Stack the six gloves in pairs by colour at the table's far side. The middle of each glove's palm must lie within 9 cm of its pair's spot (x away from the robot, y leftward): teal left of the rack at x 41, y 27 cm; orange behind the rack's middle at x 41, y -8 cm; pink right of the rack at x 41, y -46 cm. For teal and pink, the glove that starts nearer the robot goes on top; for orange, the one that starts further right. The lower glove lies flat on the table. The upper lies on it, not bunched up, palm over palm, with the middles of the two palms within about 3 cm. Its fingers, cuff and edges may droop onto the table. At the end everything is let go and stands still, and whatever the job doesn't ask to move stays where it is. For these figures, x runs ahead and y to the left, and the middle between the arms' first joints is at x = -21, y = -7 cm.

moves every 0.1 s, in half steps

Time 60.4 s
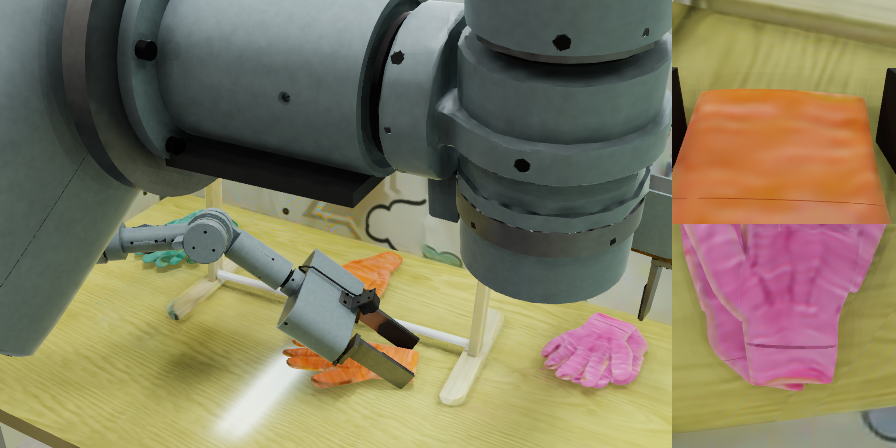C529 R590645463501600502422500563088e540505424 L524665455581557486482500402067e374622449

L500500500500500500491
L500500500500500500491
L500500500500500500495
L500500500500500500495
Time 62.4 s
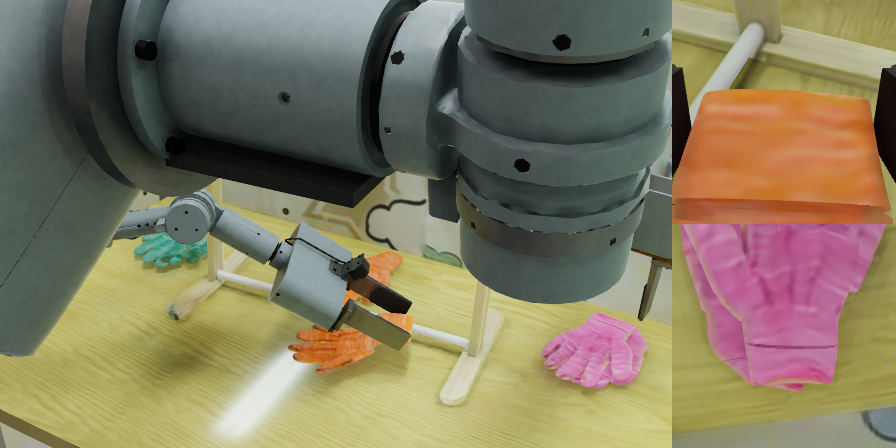C529 R590645463501600502422500563088e540505424 L522654461585551492490500400065e370623447

L493500527500486498500
L491500523500486498500
L491500523500484496500
L491502525498482498500
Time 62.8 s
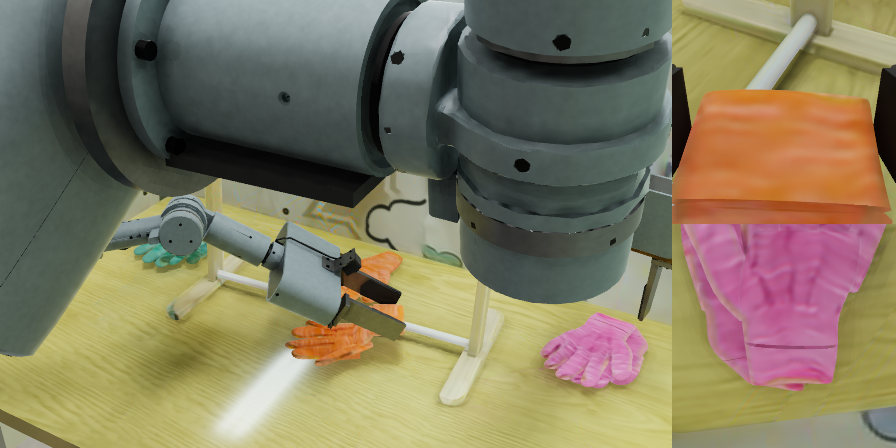C529 R590645463501600502422500563088e540505424 L520654467587550502502501400065e368625440

L491500525498482498500
L493498523500482498500
L491502523500480498500e501504462
L493500523498480498500e503502462
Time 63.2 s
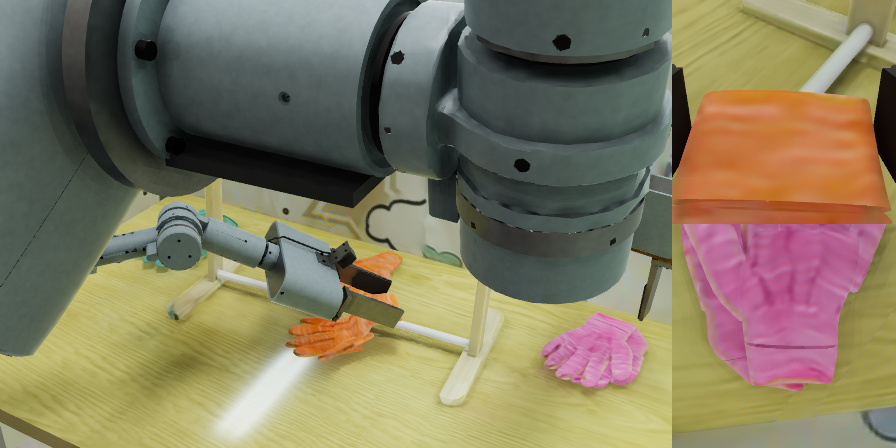C529 R590645463501600502422500563088e540505424 L518653473586548515517500401065e369626430

L491502525500480500500
L491500525500478500500
L493500523500480500500e515498461
L493502525500478500500e512496471
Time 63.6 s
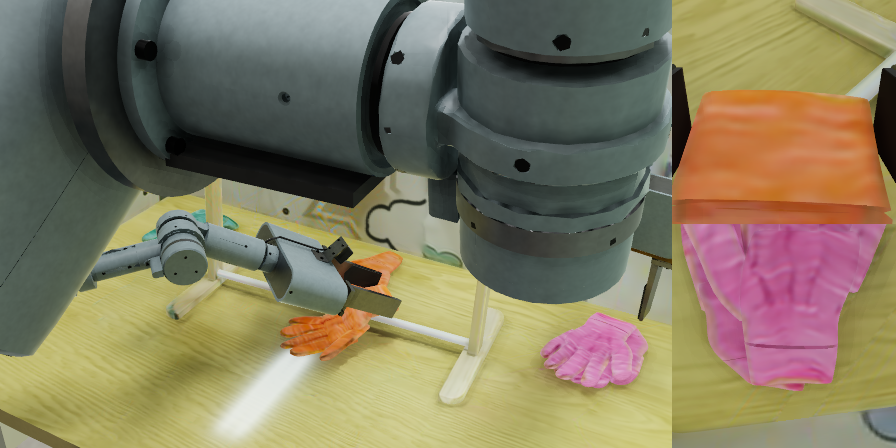C529 R590645463501600502422500563088e540505424 L517653478584548527531499405065e372625420

L493502525500478502500
L493500525500480500500
L495500524500480500500e517494474
L493502523500478500500e514496486
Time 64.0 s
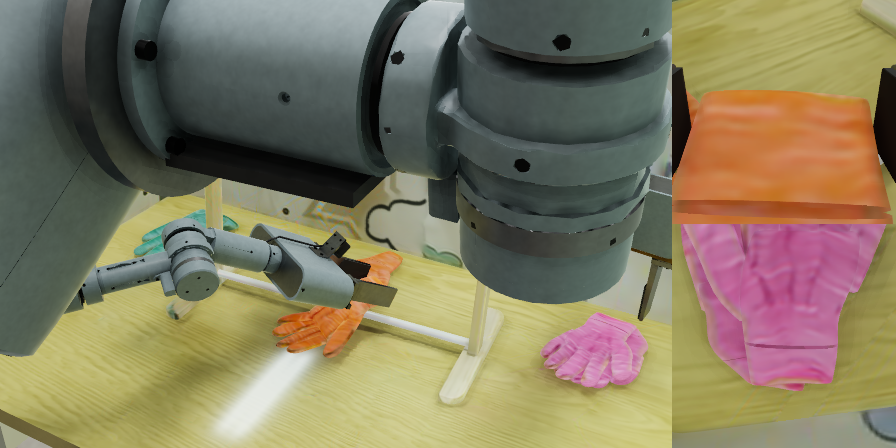C529 R590645463501600502422500563088e540505424 L514653486577548543549500413065e376624412

L495498528500480500500
L495500526500482500500
L495500526500482500500
L493502523500482500500e511500511
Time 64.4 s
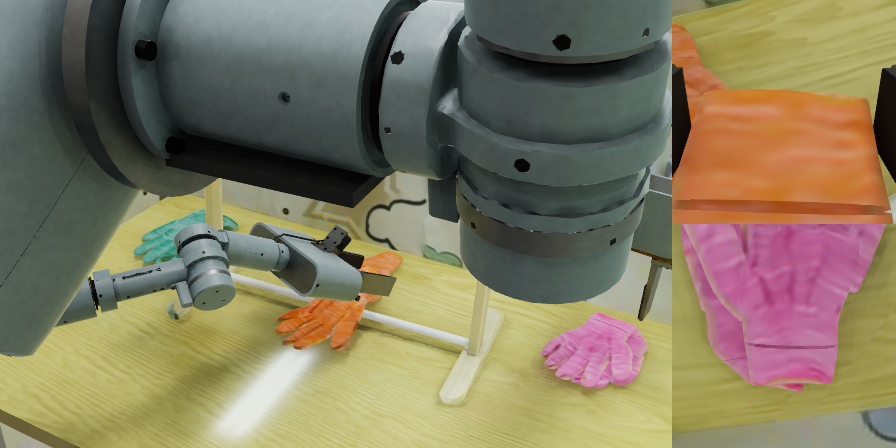C529 R590645463501600502422500563088e540505424 L514653491570548553561500420065e382622408

L495500526498482500500e502504531
L495502528502486502500
L499498526502486500500
L497500526500486500500e506502533
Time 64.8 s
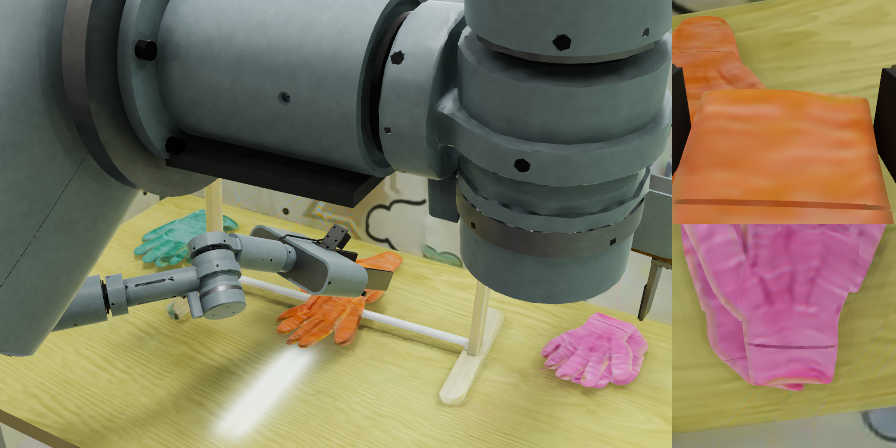C529 R590645463501600502422500563088e540505424 L512654496563549561570499428065e384622410

L499500526498488500500e498506550
L499498528502494500500
L499500528502496500500
L499500528e494504554
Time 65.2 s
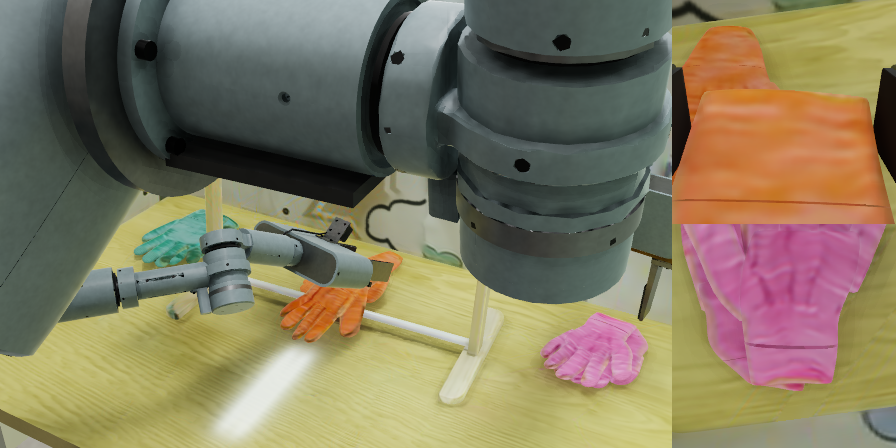C529 R590645463501600502422500563088e540505424 L512654502560549564573500432065e384622418

L501498528e488506569
L500496530
L500498530
L503500529e495498556
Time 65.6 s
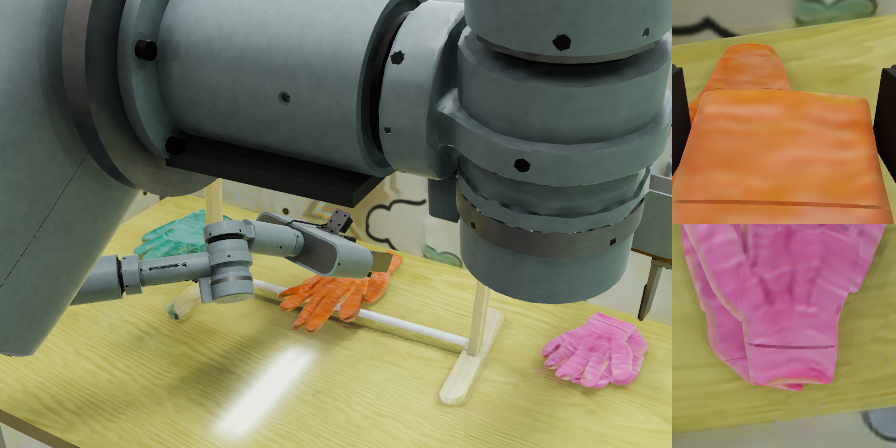C529 R590645463501600502422500563088e540505424 L512653507560548564574500432065e383623428

L503500529e492496564
L504500531
L505504527500500502500
L505510525e503492545
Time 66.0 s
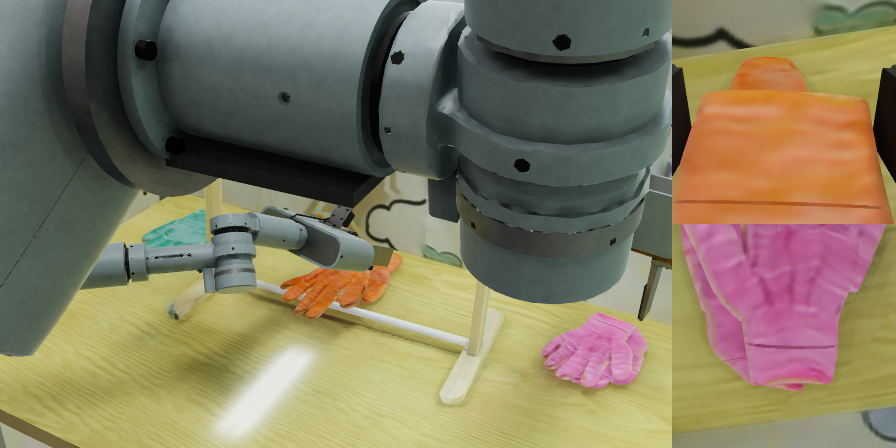C529 R590645463501600502422500563088e540505424 L513654513559549564573500432065e383622437

L507512523498500502500e502490551
L507514523
L508514521498500502500
L508516521
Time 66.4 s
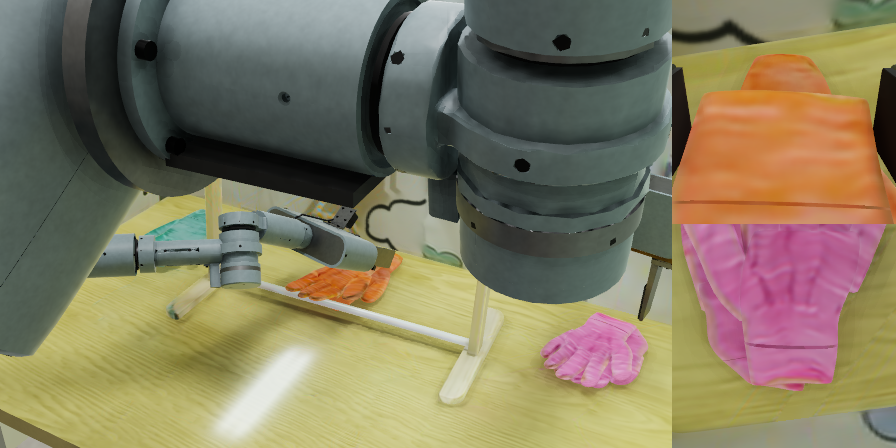C529 R590645463501600502422500563088e540505424 L514658518558551563573500432065e384620445

L510514521498500502500e509488541
L511512524e509484545
L513506524500500502500
L513502524
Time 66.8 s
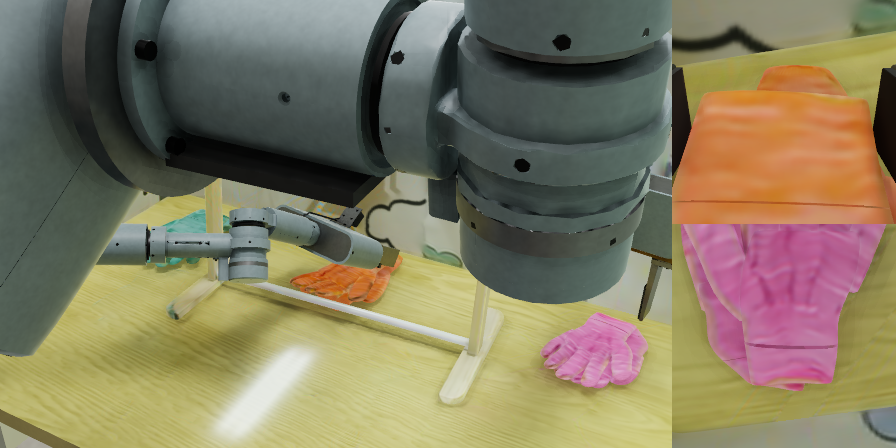C529 R590645463501600502422500563088e540505424 L516661523557553563574500433065e386618451

L516500520
L516498518e512484532
L516498518e512482536
L511496509502502500514
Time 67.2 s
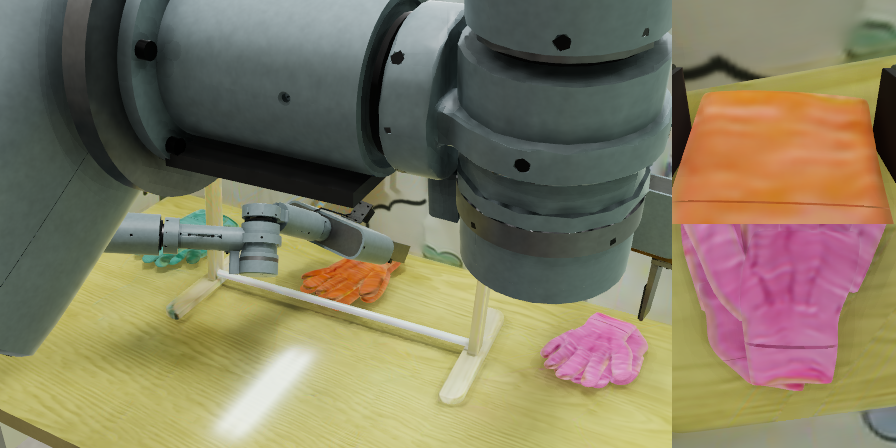C529 R590645463501600502422500563088e540505424 L521660526558552562573500432070e389615456

L502498502500500502513
hold
hold
hold
